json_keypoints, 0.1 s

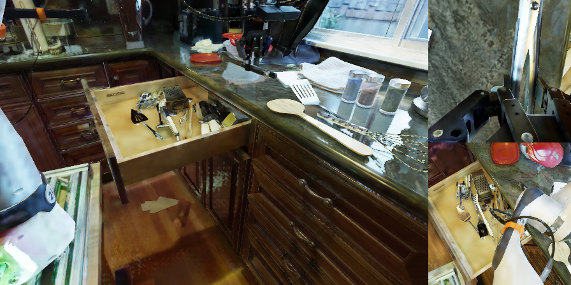R 626 293 75, -1 -1 -100, -98 -18 1, 27. Camera 220 -392 293, 31 78 -55, 93 -37 0
{"arm": {"points": [626.7, 295.1, 194.7, 649.3, 297.6, 74.5, 602.6, 289.1, 75.0]}}

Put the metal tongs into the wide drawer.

{"arm": {"points": [605.9, 291.8, 210.7, 615.8, 294.3, 90.7, 596.0, 290.1, 90.7]}}
